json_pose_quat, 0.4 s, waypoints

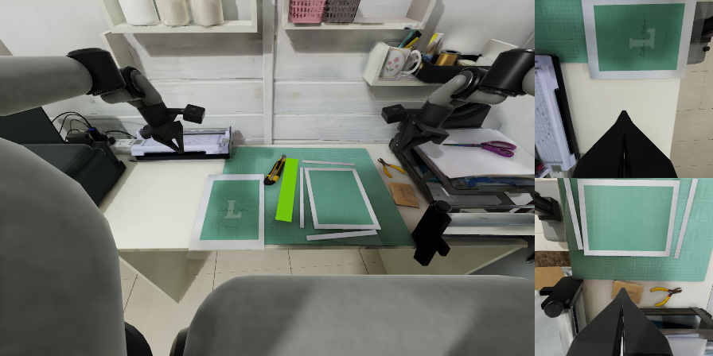R 501 -301 206, 0 21 -98, 100 0 0, 0. L 500 298 205, 1 -20 -98, -100 0 -1, 0. Base. Camera 63 61 547, 70 0 -72, 0 -100 0
{"right": {"position": [0.501, -0.301, 0.206], "rotation": [0.073, -0.704, -0.702, -0.076], "gripper": 0.000}, "left": {"position": [0.500, 0.298, 0.205], "rotation": [0.071, 0.703, -0.704, 0.075], "gripper": 0.000}, "base": [0.000, 0.000, 0.000]}

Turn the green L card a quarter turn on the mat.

{"right": {"position": [0.501, -0.302, 0.206]}, "base": [0.020, -0.001, 0.000]}
